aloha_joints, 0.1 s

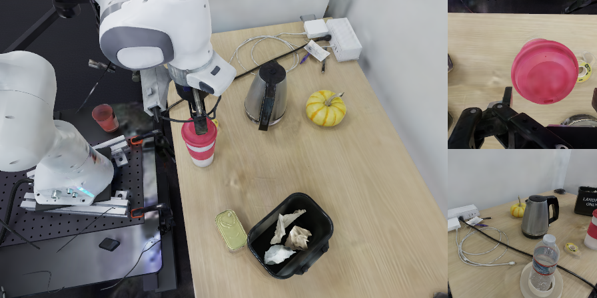R joints -2 -32 4 -161 3 131 -3, 340 10 222, 0 -1 -100, -3 100 -1, 88. Camera 332 -390 822, 8 45 -89, 98 -17 0
[-0.027, -0.558, 0.064, -2.819, 0.051, 2.281, -0.059, 0.99]

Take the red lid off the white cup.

[-0.025, -0.531, 0.063, -2.836, 0.054, 2.327, -0.058, 0.99]
